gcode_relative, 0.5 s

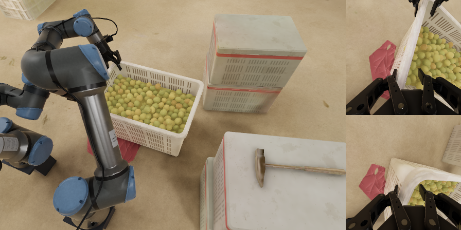R 579 164 271, -1 -47 -88, 52 -76 40, 56. L 360 107 282, 50 -9 -86, 53 -76 39, 56. Camera 42 -585 1073, 48 32 -82, 56 -83 0

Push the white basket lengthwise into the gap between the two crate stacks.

T1 G91 G1 X-2.3 Y6.3 Z-1.4 A0.3 B0.2 C-0.1 S56.4
T2 G91 G1 X-2.3 Y0.8 Z-2.9 A0.0 B0.1 C0.1 S56.2
